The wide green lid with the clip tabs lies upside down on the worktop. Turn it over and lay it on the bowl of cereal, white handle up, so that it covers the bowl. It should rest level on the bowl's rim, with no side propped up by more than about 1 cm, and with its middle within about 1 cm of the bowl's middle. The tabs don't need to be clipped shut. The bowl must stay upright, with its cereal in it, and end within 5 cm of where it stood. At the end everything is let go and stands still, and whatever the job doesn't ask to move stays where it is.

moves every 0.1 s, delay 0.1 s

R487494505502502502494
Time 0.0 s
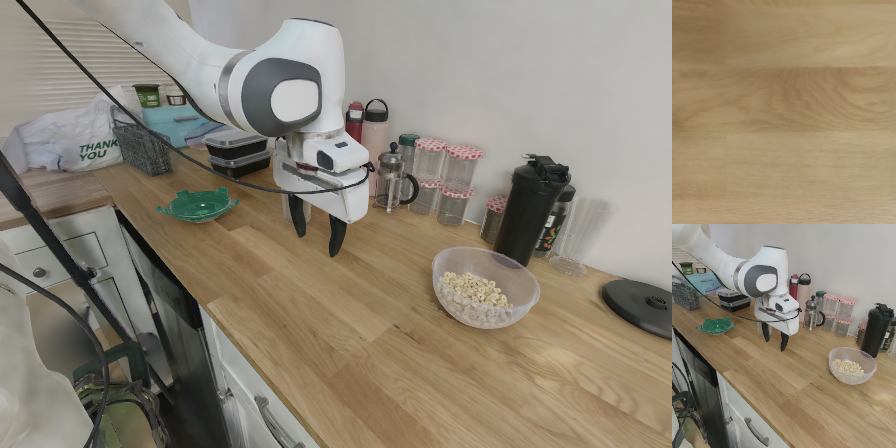C529 R495580376502600505570502429080e418468293

R474488511505505503494
R472486512505505503500
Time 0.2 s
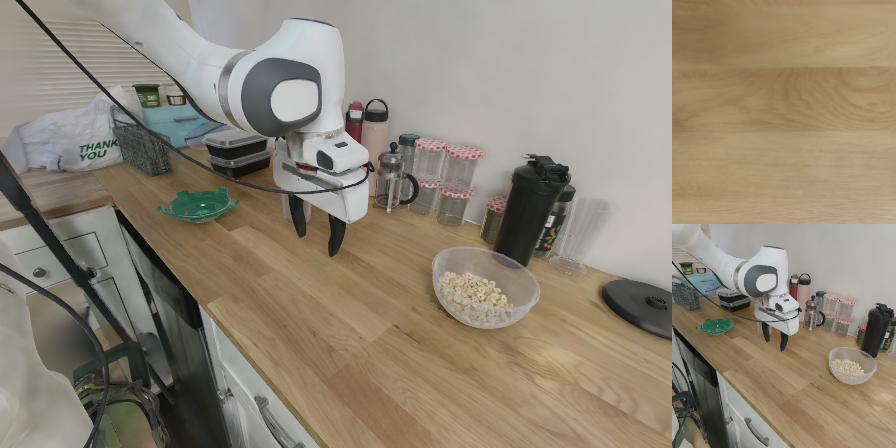C529 R493580378501600506569504428075e418468293

R463482513506506504491
R457480512507508504491
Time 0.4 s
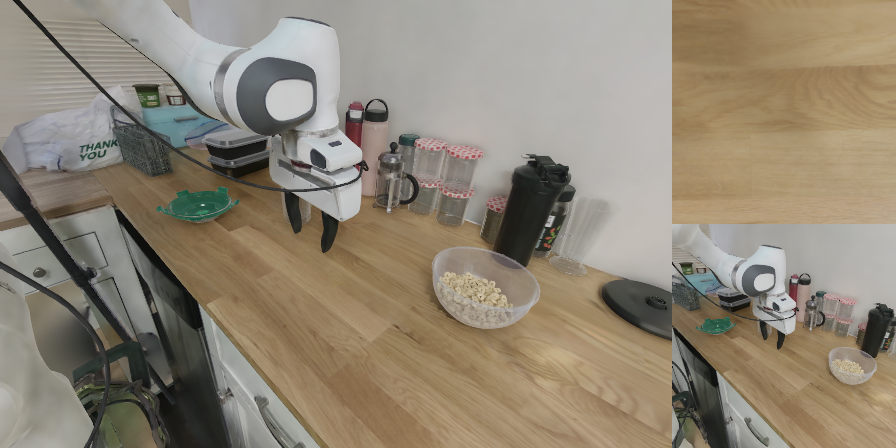C529 R490579381499600508568507427071e417468292

R452479511508509505495
R448480511508509505492
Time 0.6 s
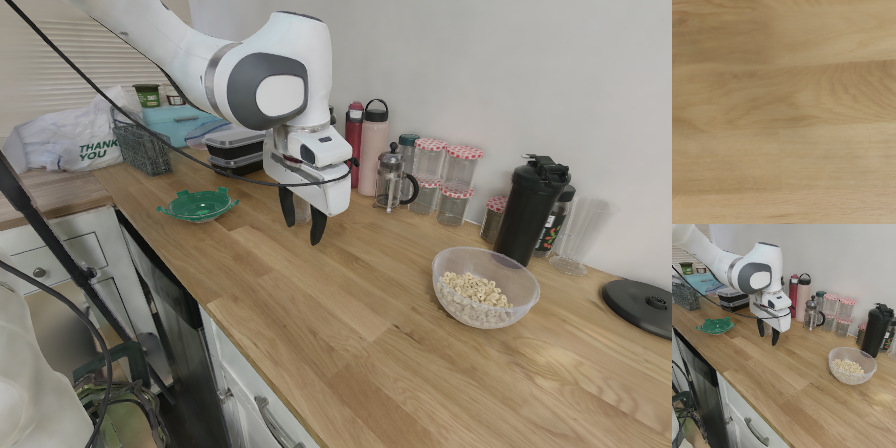C529 R484577384497599512565511425066e416468290

R447482510508509505492
R447484510508509505495
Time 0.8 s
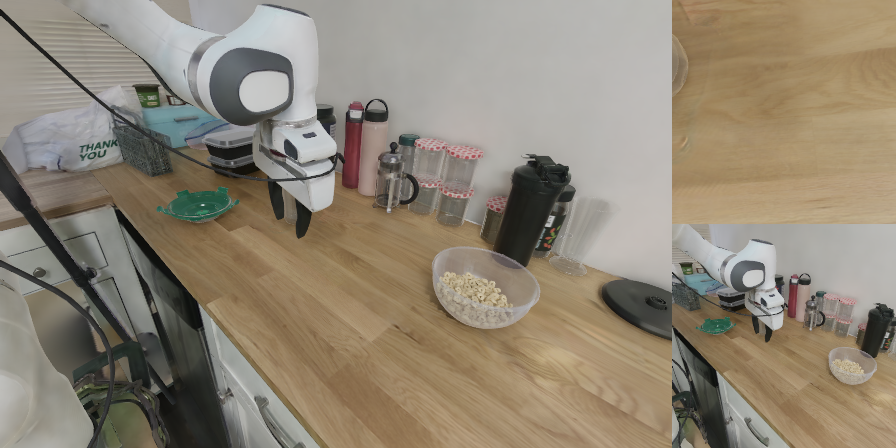C529 R477575387495599516562516423060e413469288

R448486510508509505491
R448487511509509504492
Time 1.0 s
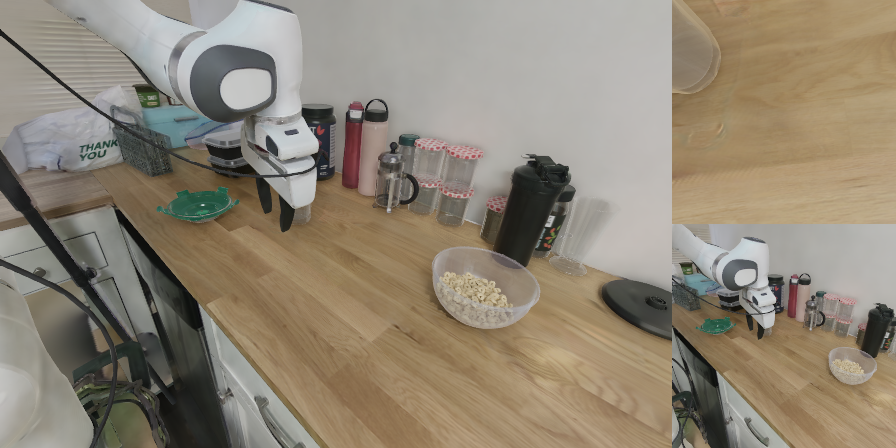C529 R470573389492598519559520421055e411469285

R450489512509510504500
R451490513510510504491
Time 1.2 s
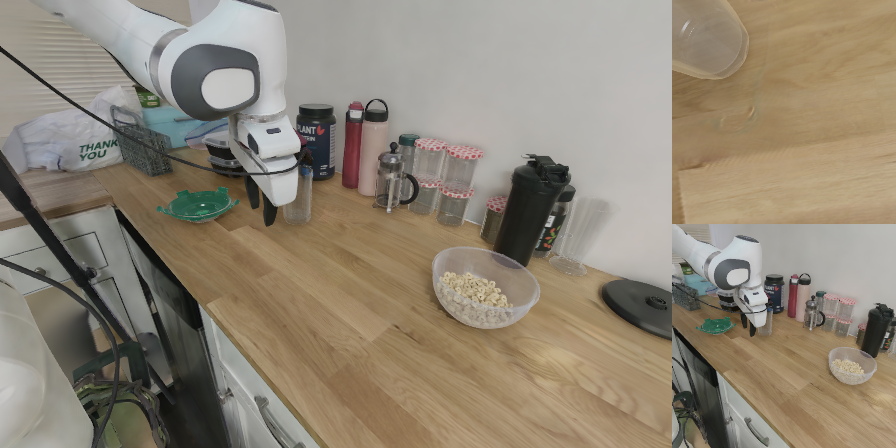C529 R463572392490597522555524420052e409470282

R452492513510510504492
R453493513509510504495
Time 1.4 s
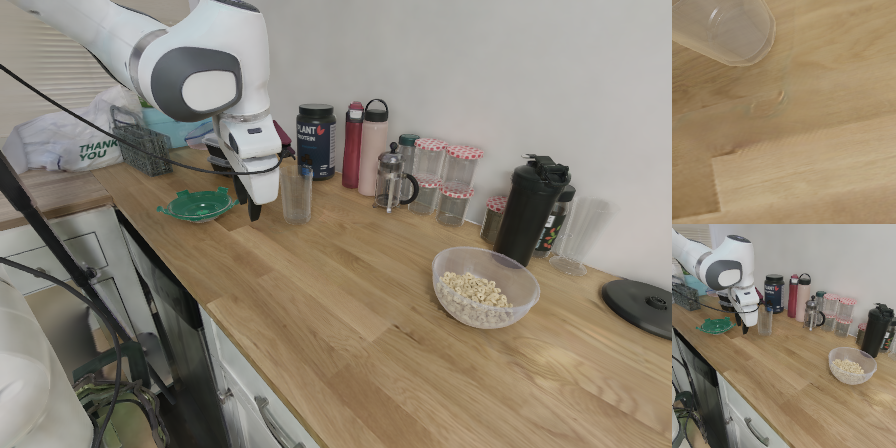C529 R456572395488596527551529419044e407471280

R453494513509510504491
R453494513509510504492
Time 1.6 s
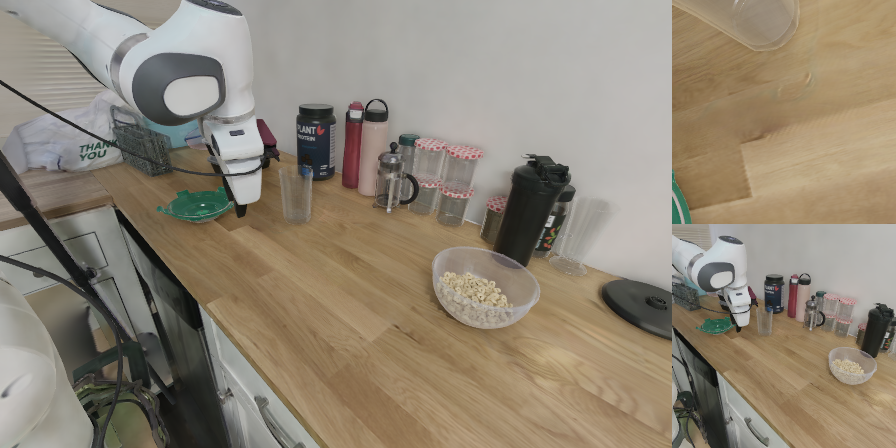C529 R449571398487594530547533418040e406471278

R454494513510510504500
R454495512510510504493
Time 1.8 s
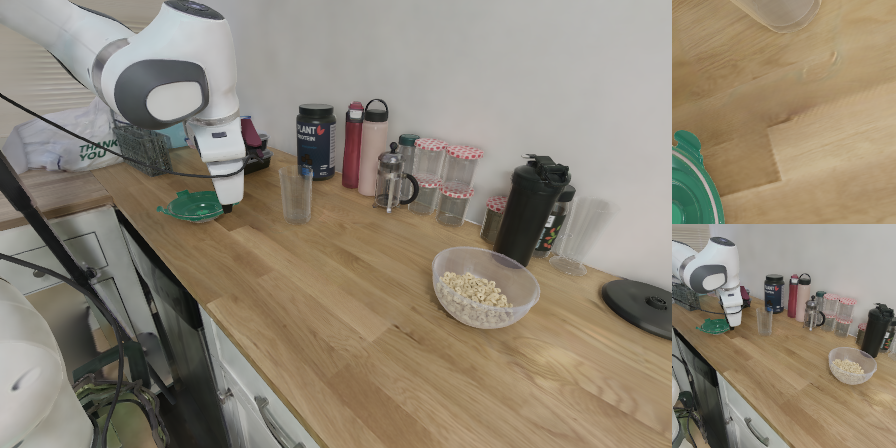C529 R442571401486593535543537418036e406472276

R454496512510510504493
R455497512509510504500
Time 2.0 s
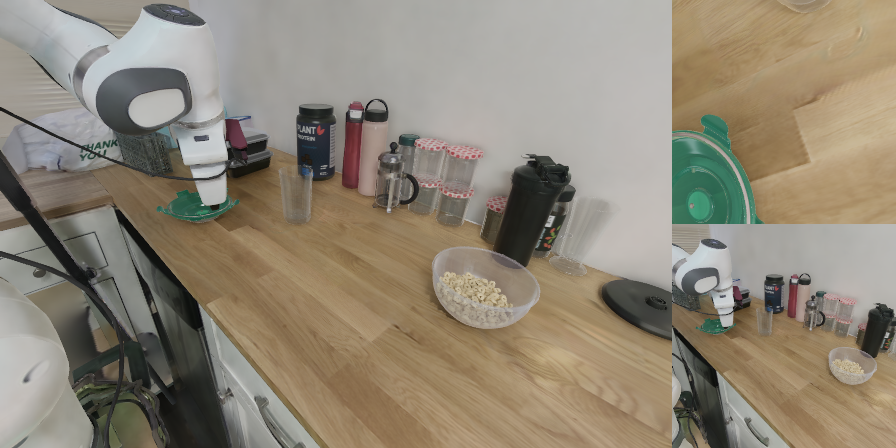C529 R435571404485591539539542418030e406472275

R456498512509510504500
R459499512509510504500
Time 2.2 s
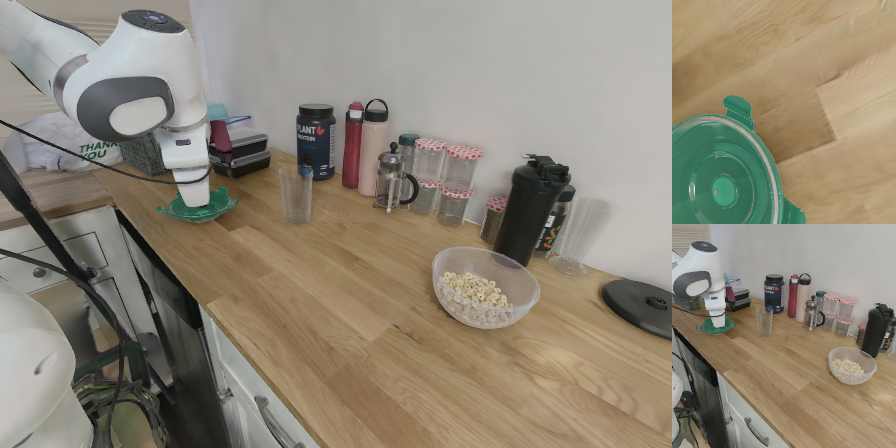C529 R428572407485589543534546418030e406473274

R464500511508509504500
R471501508506507503500
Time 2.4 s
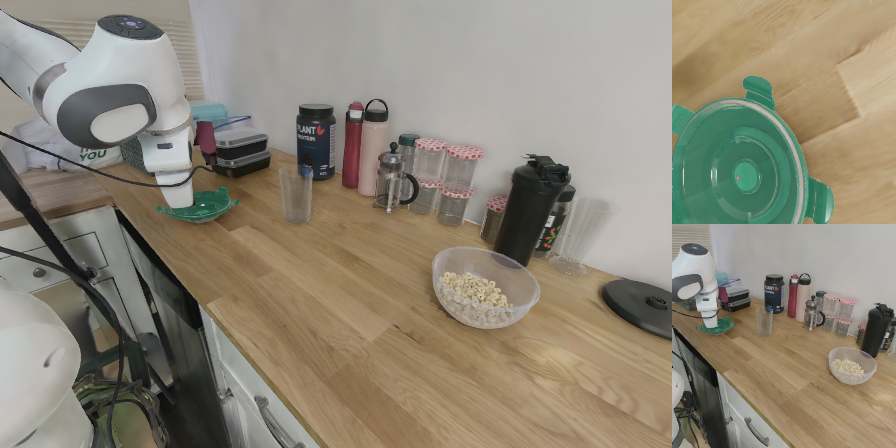C529 R422572408485587548530550419030e406473273

R477502508505506503500
R481503508504505503500
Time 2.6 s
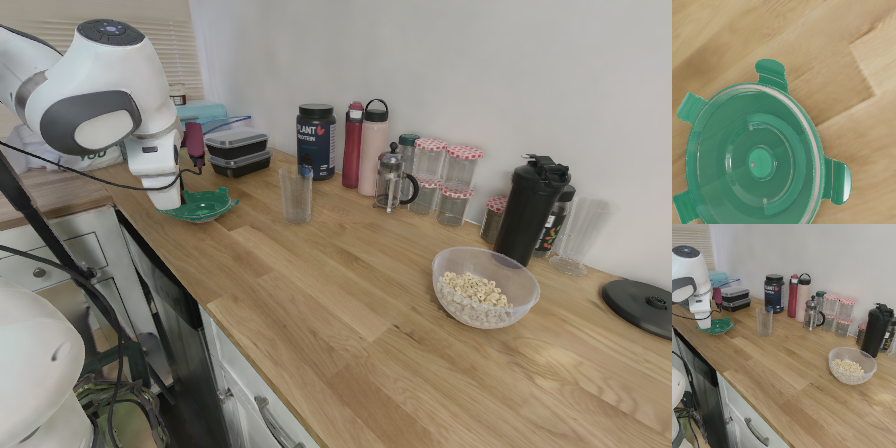C529 R418572409486585550528552419030e406473273

R484503508504505503500
R486504507503505503500e498498507
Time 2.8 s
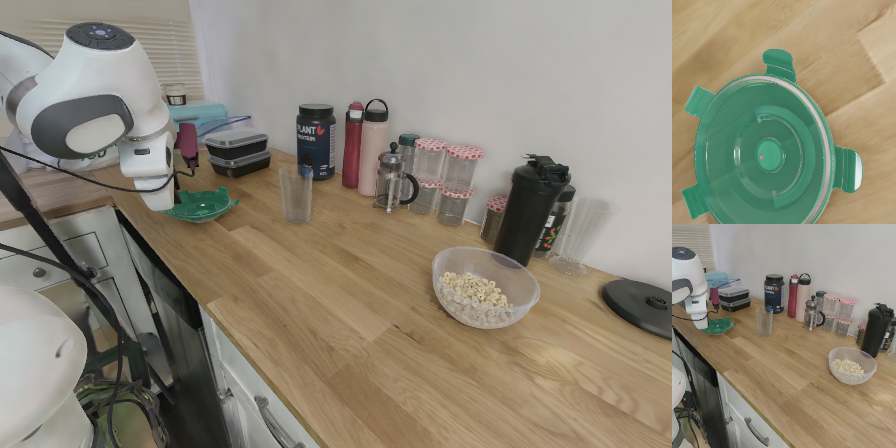C529 R415572410486584552527554420030e406473274

R488503506502504503500e497499507
R489502506502504502500
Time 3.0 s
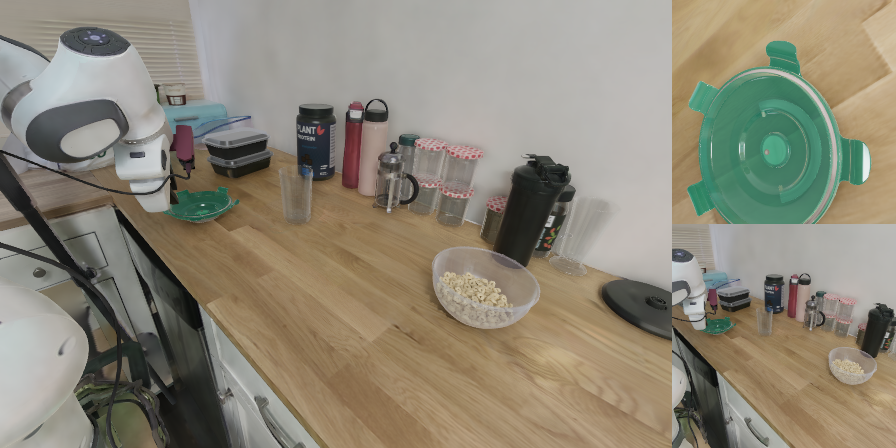C529 R413573411485584553525555420030e406472274

R491500507502503502500
R492500507503504502500
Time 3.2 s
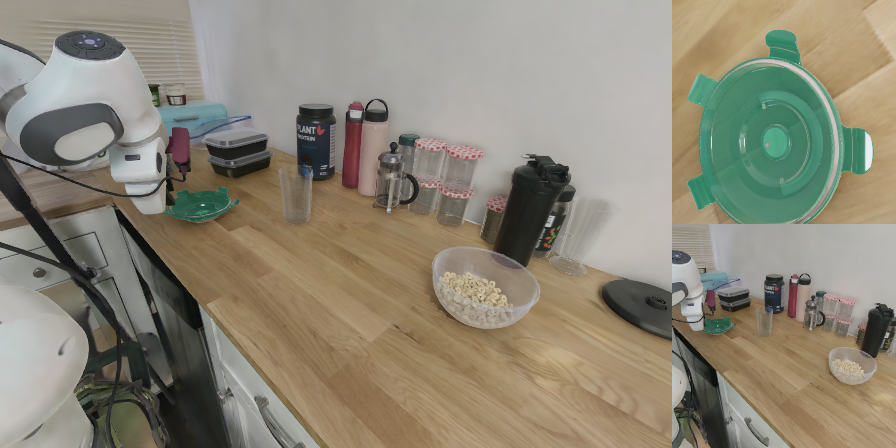C529 R412573411485583553524555420030e406472275

R493500507502503502500
R494499506502503502500
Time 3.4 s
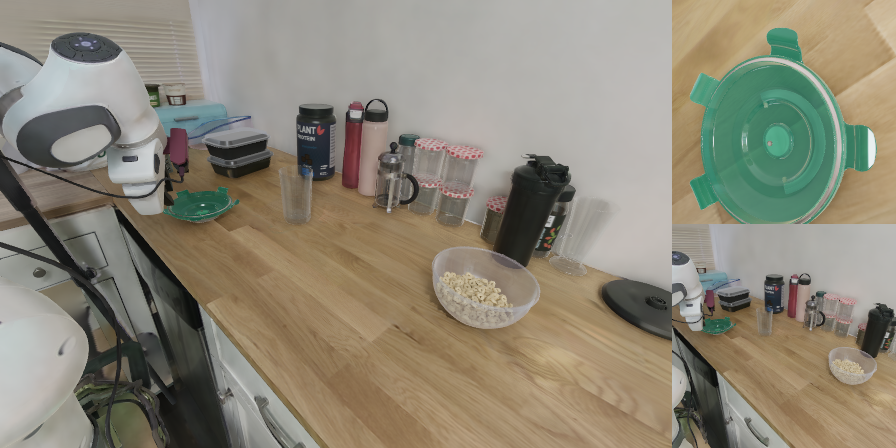C529 R411574412486583554523556420030e406472275

R495499506501502502500
R495497505501502502500
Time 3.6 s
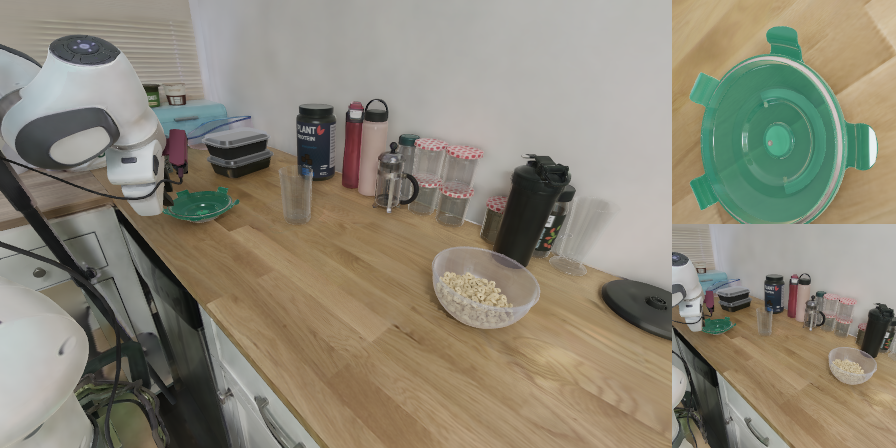C529 R411574412486583554523556420030e406472276

R495497505
R496497505
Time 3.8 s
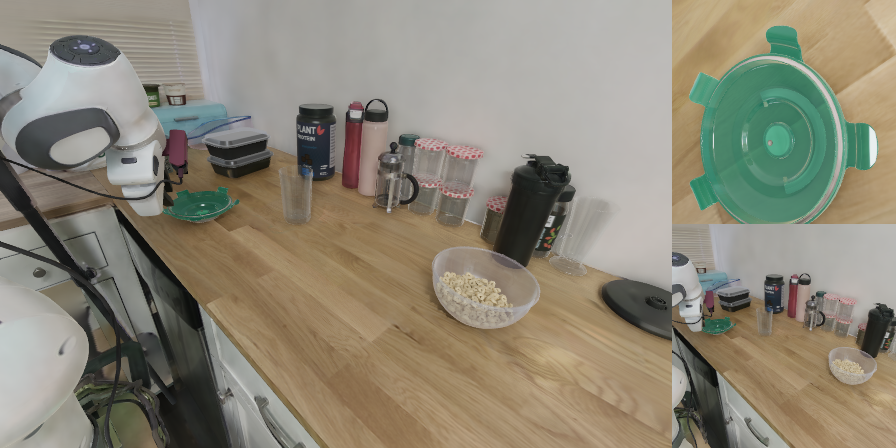C529 R411574412486583554523556420030e406472276

R496497505
R496497504
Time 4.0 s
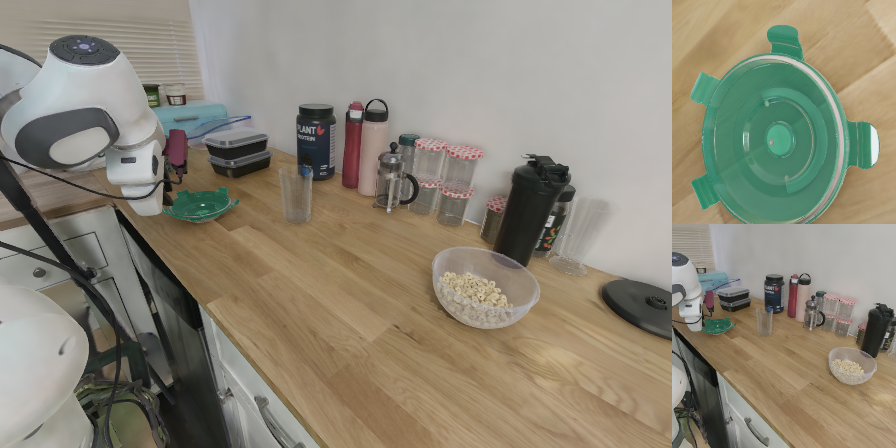C529 R411574412486583555522556420030e406472276

R498498503
R499500502
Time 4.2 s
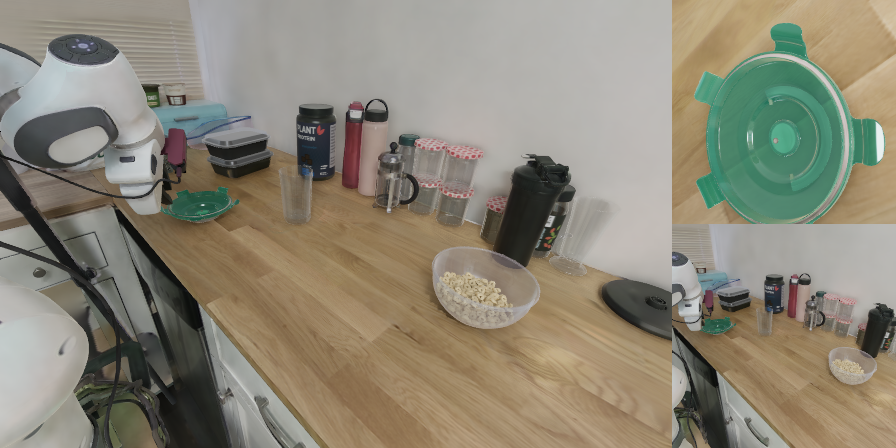C529 R410573413485582555521557420030e406472276

hold
hold
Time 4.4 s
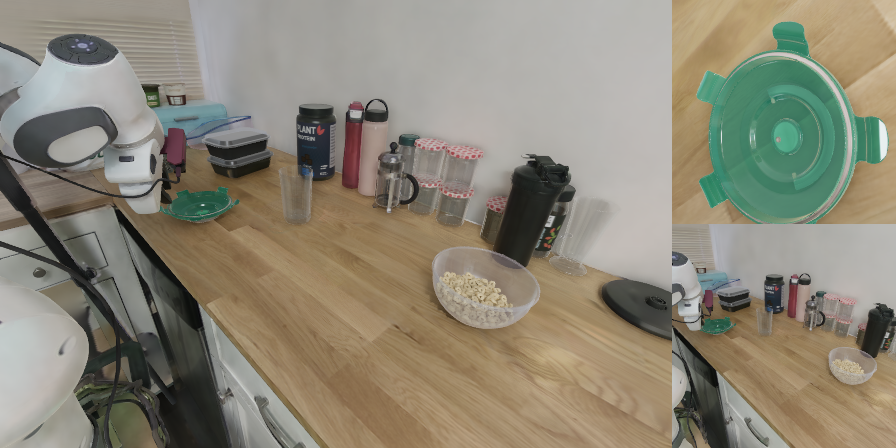C529 R410573413485582555520557420030e406472277

hold
hold
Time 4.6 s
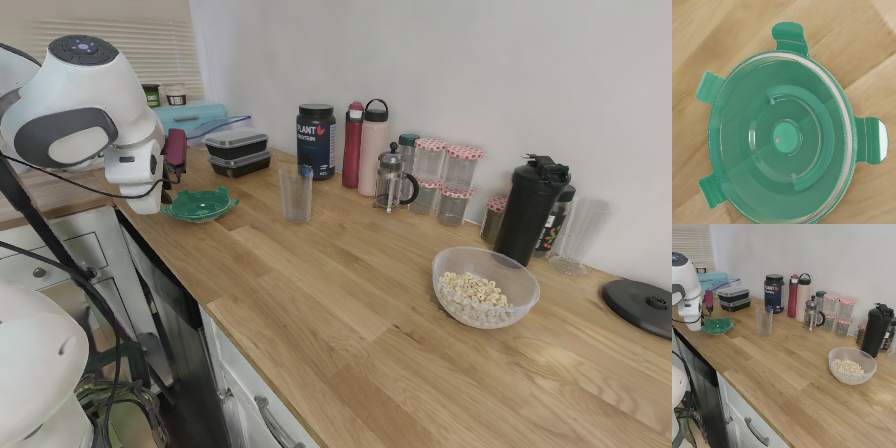C529 R410573413485582555520557420030e406472277

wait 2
R512503496504499500500
R523506492507499501500
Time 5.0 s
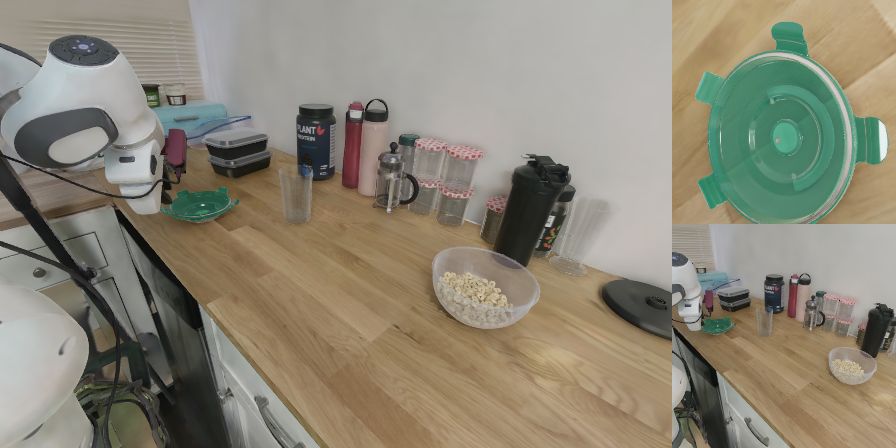C529 R410573413485582556519558421030e407471277

R533517491510498502500
R538526490511498502500
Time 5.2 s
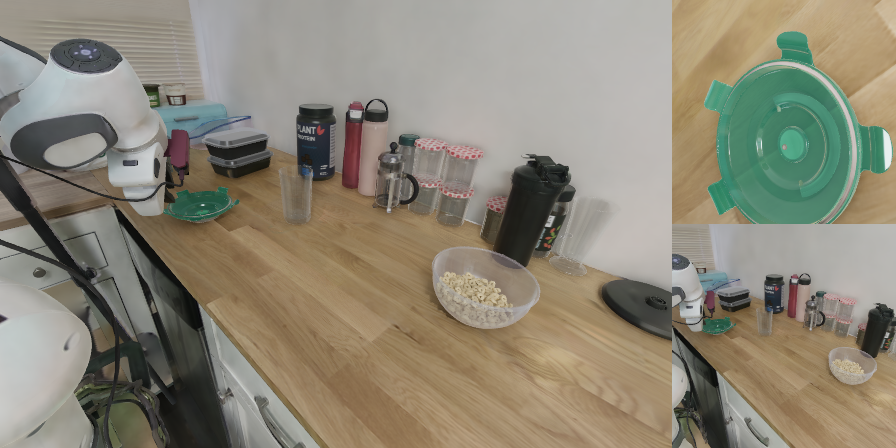C529 R414573413484578561518563424030e410471278

R529526492507498500500
R520529501507497500500e518492536
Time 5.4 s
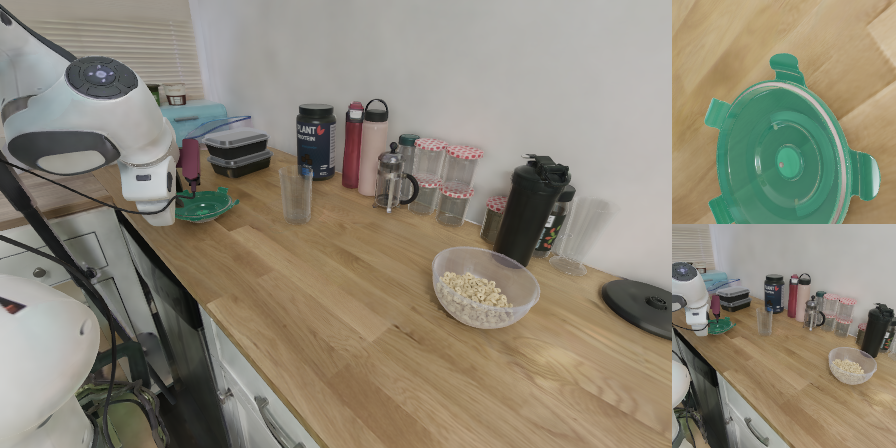C529 R419577411483574565517567428030e415470280

R512527510507497500500
R507522517507497500500
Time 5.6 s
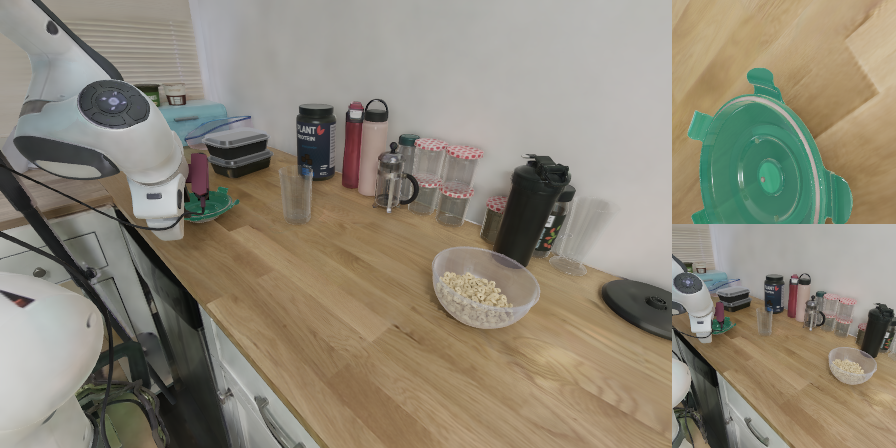C529 R421581410483573567517569430030e417469284

R506515518505498500500
R504511519503498500500
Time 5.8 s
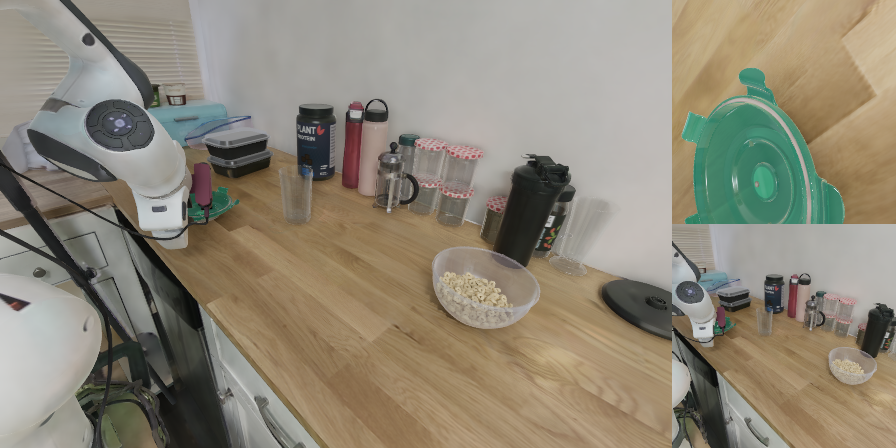C529 R422585411482571568517571431030e417468289

R501508517502498500500
R498506515503498500500
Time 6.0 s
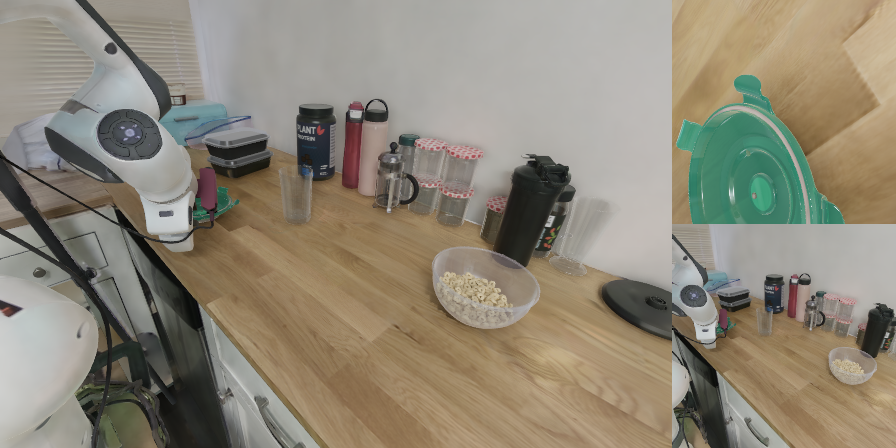C529 R422586413482571568517571431030e418468292

R498506513503498499500
R500504510502498499500
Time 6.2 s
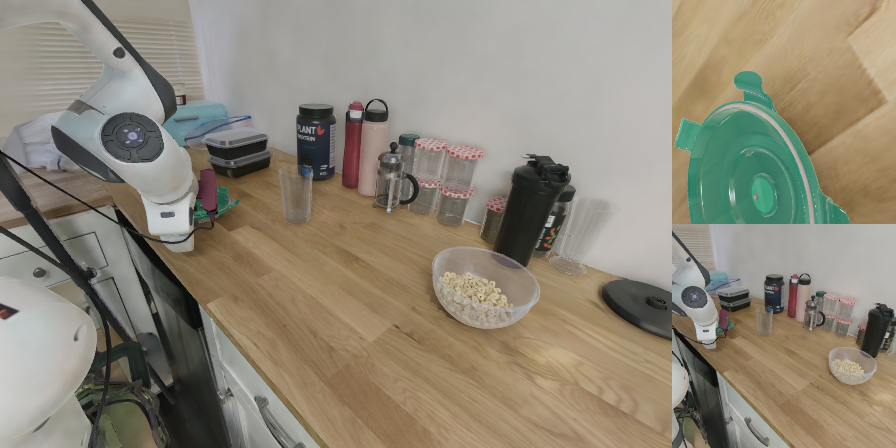C529 R421588415482570569517571432030e418468296

R501504510502498499500
R501504511502498499500
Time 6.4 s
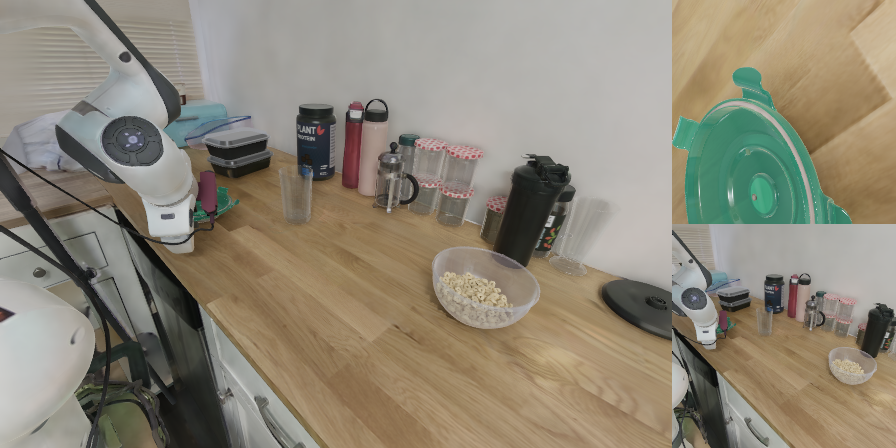C529 R421589416482571568517571431030e418468298

R501504511502498499500
R502503510502498499500
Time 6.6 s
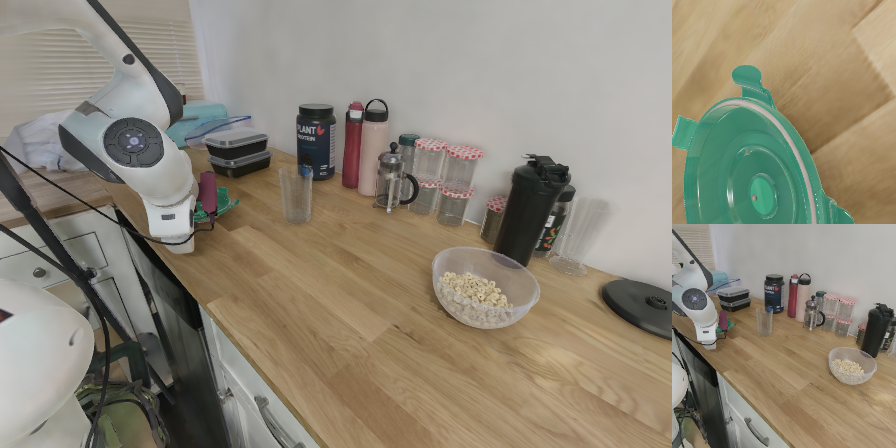C529 R420589416482571569517571431030e418468299

R503501508
R503500506502498499500
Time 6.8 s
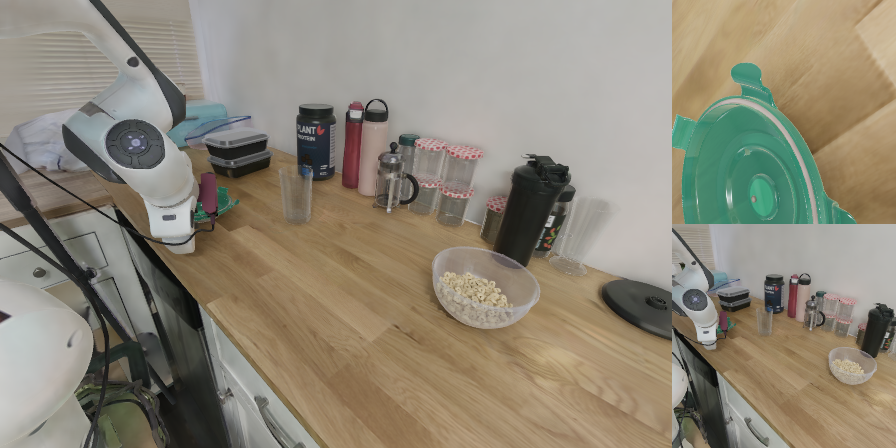C529 R420590417482571568517571431030e419468301

R503498505503498499500
R503497504503498499500
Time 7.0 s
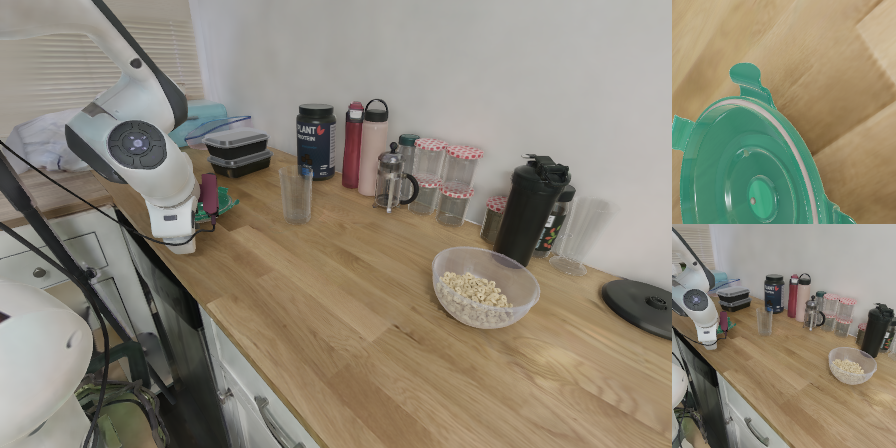C529 R420590417482571568517571431030e419468301

R503497504503498499500
R503497503
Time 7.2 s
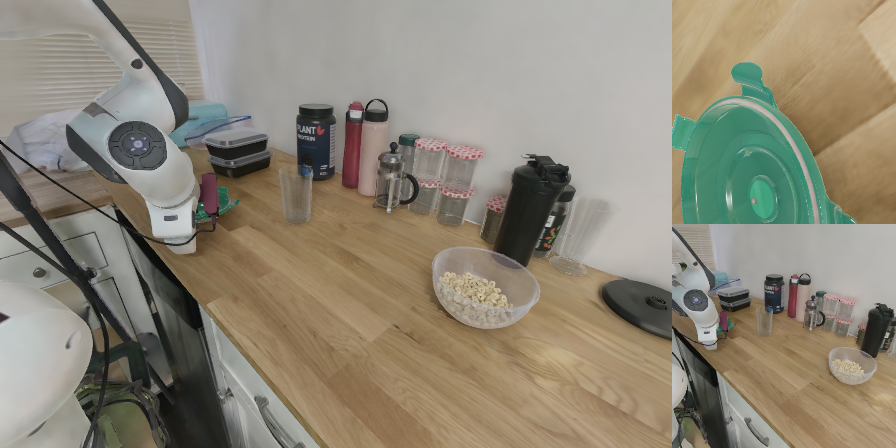C529 R421590418482570569518571432030e419468301

R502498502
hold
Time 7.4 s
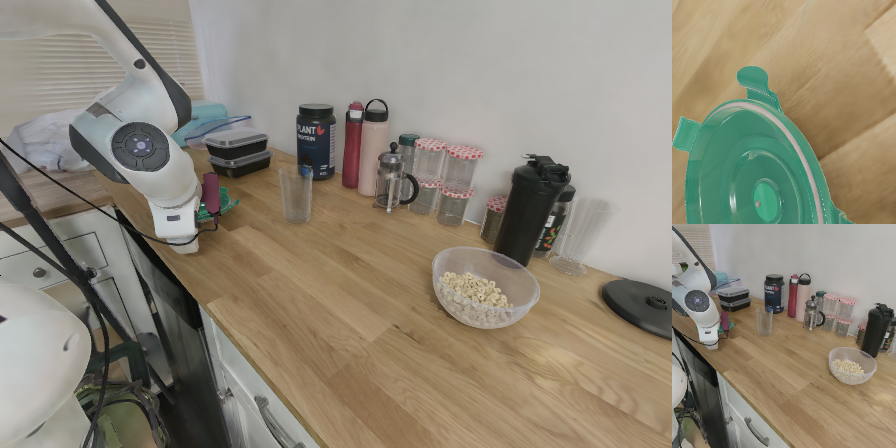C529 R421590418481570569519572433030e419468302

hold
hold
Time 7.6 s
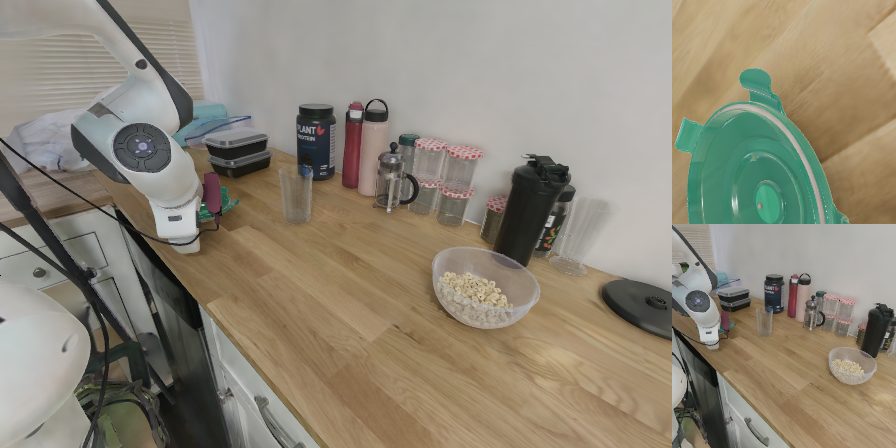C529 R421590419481569570519572433030e419468302

hold
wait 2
R500499499500500500470
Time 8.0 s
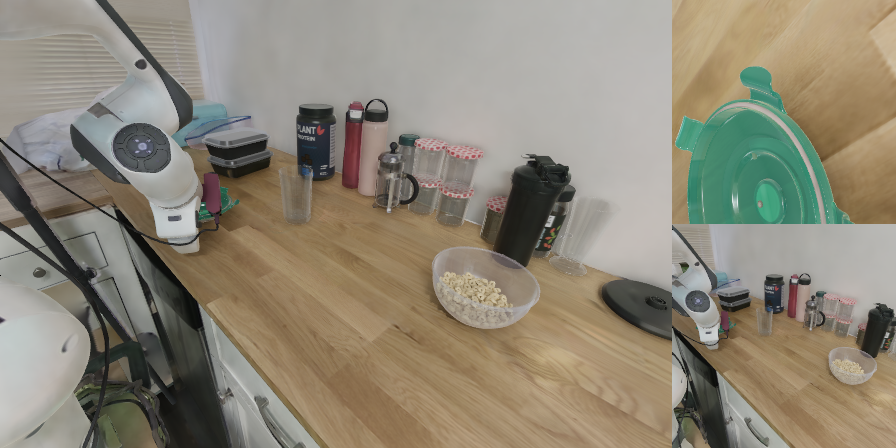C529 R421590419481569570519572433030e419468302

R500499499500500500470
R500499499500500500484
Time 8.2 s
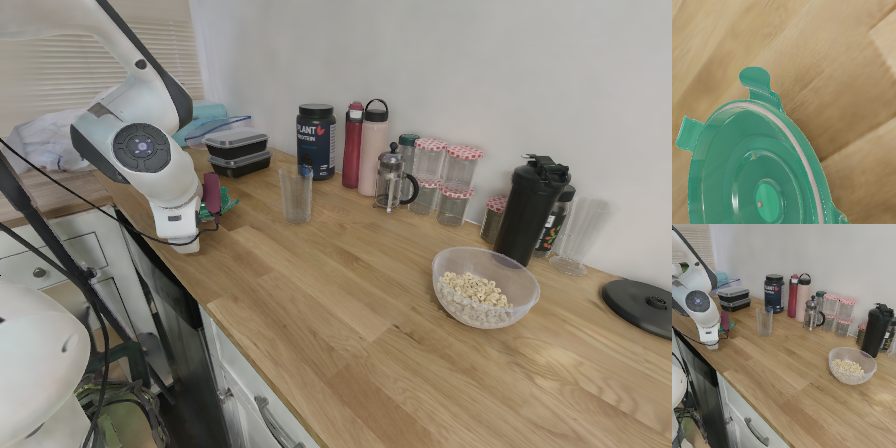C529 R421590419481569570519572433009e419468302

R500499499500500500491
R500499499500500500491
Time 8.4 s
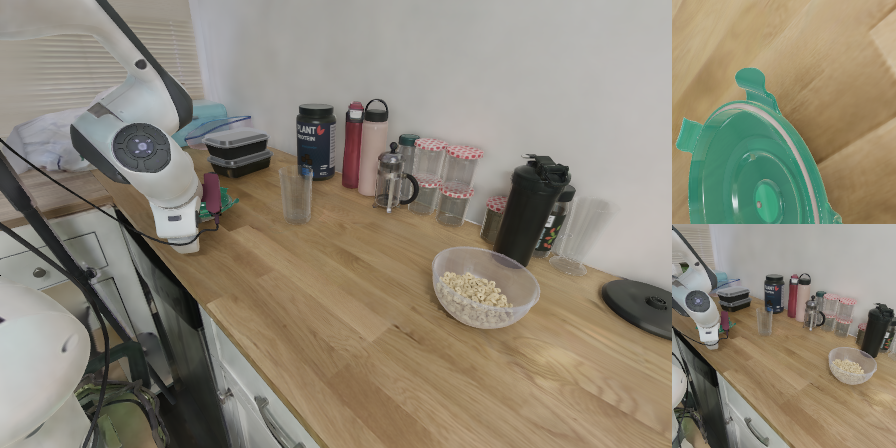C529 R421590419481569570519572433009e419468302

R500499499500500500491
R500491500495500500491
R500488500494500499491
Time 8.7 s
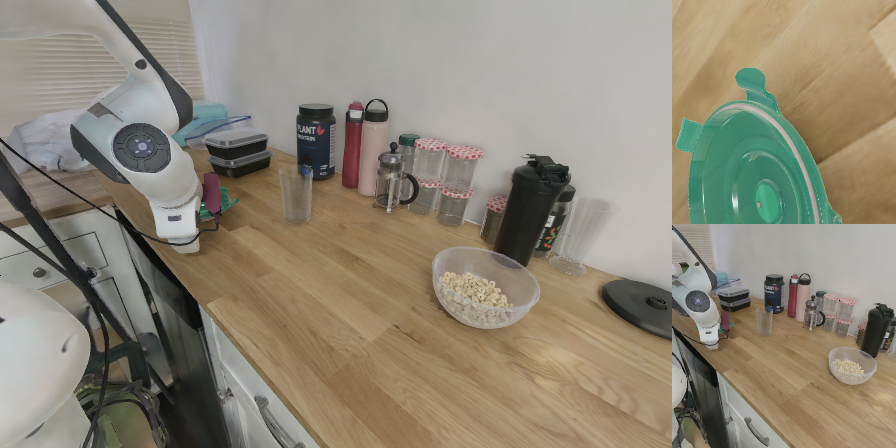C529 R421590419481570569519572433009e419468301

R500477501489501498491
R499463502484501495491
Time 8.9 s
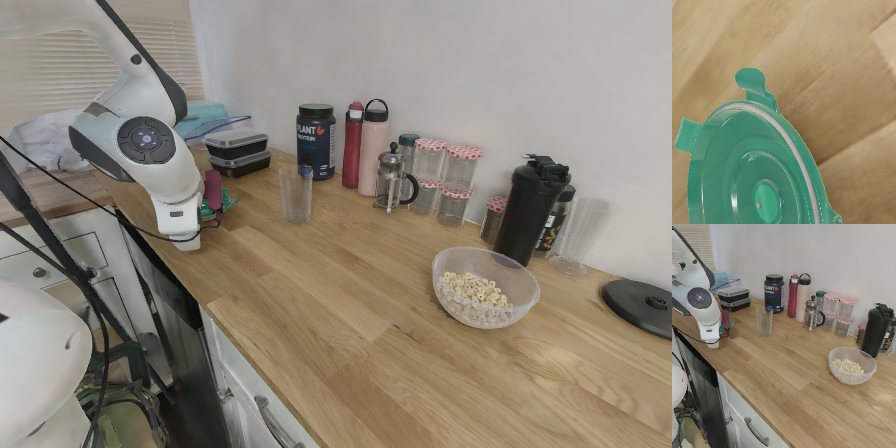C529 R421589419481573566520569430009e419468301

R499449503480501494491
R500442500475502492491e461506445
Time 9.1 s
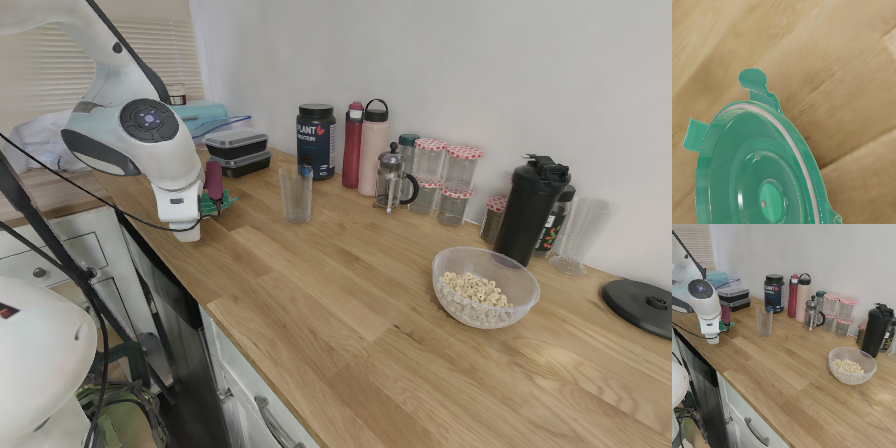C529 R421585421481576562521565427009e419468299

R502436495469502490491e453508449
R506435489463503487491e450508460
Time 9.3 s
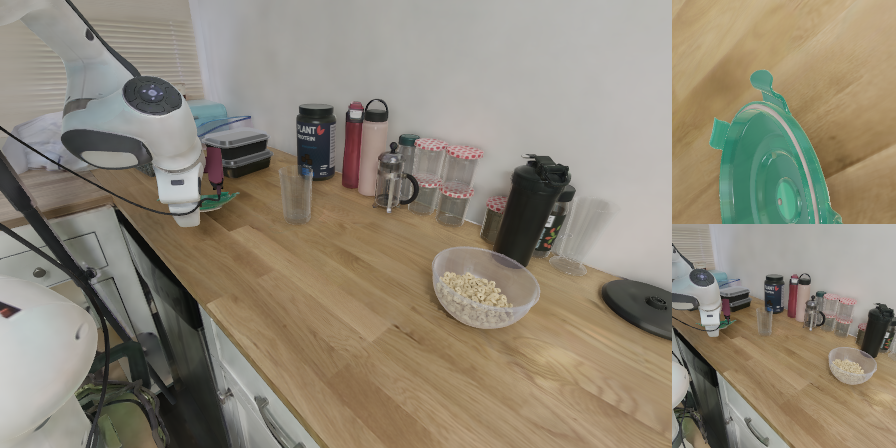C529 R419578424479578559522562425009e417468295

R515436483458504484491e454508475
R527437480455506480491e464506494
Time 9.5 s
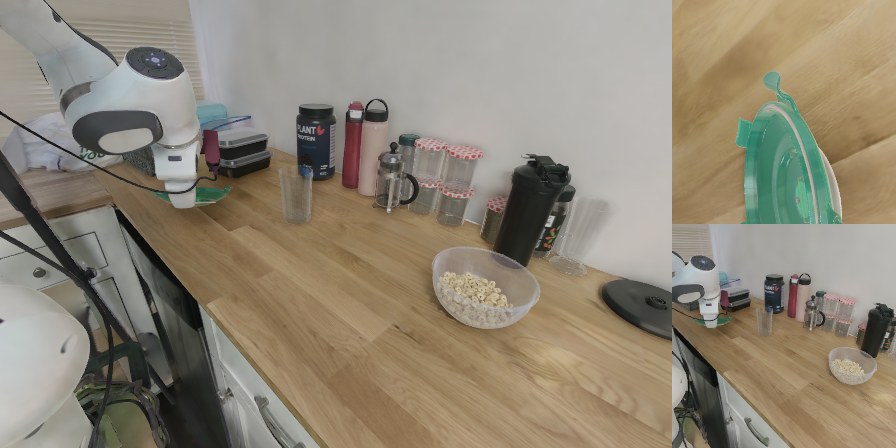C529 R416572425476584549525554420009e413468291

R538438481455508478491e479503514
R547440484458508478491e497500531
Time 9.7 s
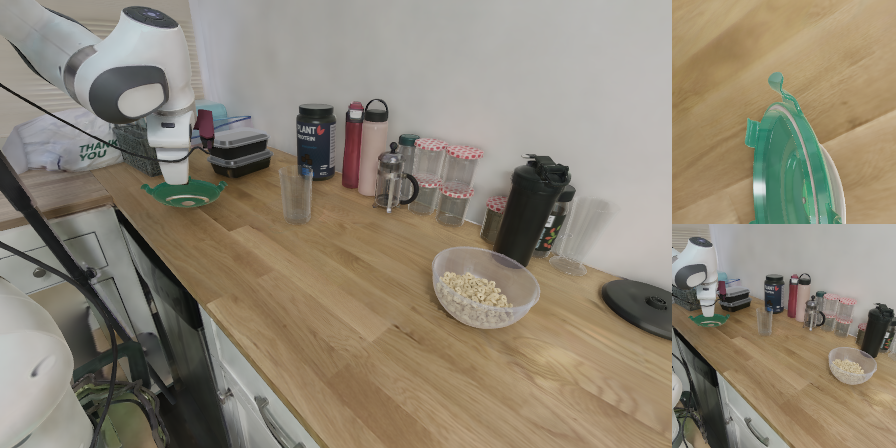C529 R417565421483594530530534411009e409469290

R547443491463507481491
R545449497470503486491
